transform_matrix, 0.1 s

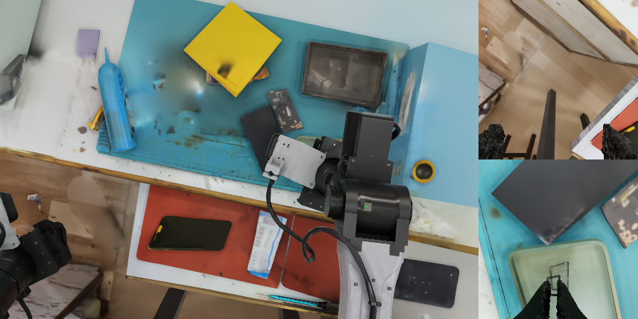R 450 -61 75, 2 25 -97, 99 -16 -2, 8. L 263 318 146, 12 9 -99, 62 -78 0, 68. Camera 531 34 831, -13 2 -99, 20 -98 -5
right matrix: 0.156 0.988 0.018 0.450 0.954 -0.155 0.255 -0.061 0.255 -0.022 -0.967 0.075; gripper: 0.008
left matrix: 0.775 0.620 0.119 0.263 0.613 -0.784 0.095 0.318 0.152 0.000 -0.988 0.146; gripper: 0.068

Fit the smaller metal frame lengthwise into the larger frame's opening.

right matrix: 0.153 0.988 0.025 0.454 0.956 -0.155 0.249 -0.061 0.250 -0.014 -0.968 0.068; gripper: 0.004
left matrix: 0.775 0.620 0.118 0.263 0.613 -0.784 0.094 0.318 0.151 -0.001 -0.988 0.146; gripper: 0.069
